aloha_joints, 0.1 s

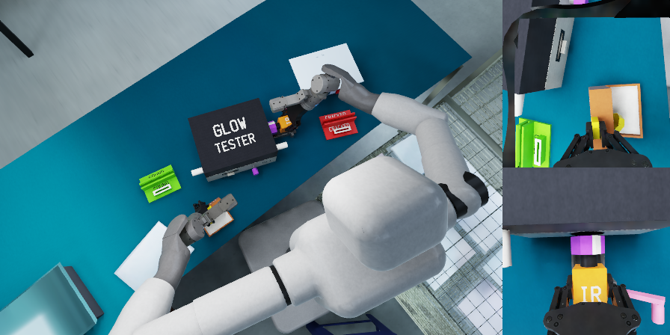R joints 49 33 -66 -68 6 28 58, 472 -109 71, 6 43 -90, 99 -13 0, 46. L joints 32 92 14 -123 -20 21 -17, 289 284 102, 33 -29 -90, -94 -16 -29, 10. Camera 64 237 1263, 24 -12 -96, -43 -90 1
[0.551, 1.604, 0.237, -2.155, -0.348, 0.368, -0.303, 0.14, 0.857, 0.568, -1.154, -1.186, 0.109, 0.480, 1.013, 0.63]

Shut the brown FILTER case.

[0.621, 1.747, 0.373, -2.235, -0.378, 0.309, 0.056, 0.06, 0.857, 0.568, -1.154, -1.186, 0.109, 0.480, 1.013, 0.42]
